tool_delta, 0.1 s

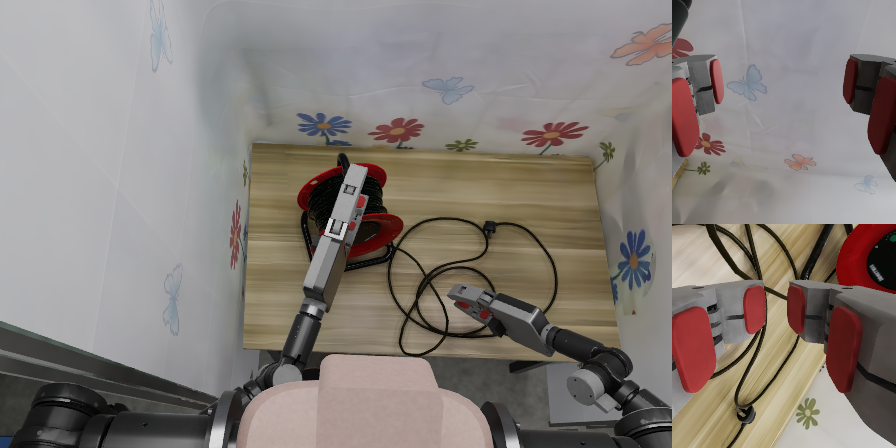R 314 1394 323, -56 68 47, -53 -73 44, 24. L 60 1086 486, 33 3 94, -4 -100 5, 106. Camera 1531, 1 94 35, 100 -1 0

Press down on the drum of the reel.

R501498498500500500498 L500500499500500501500
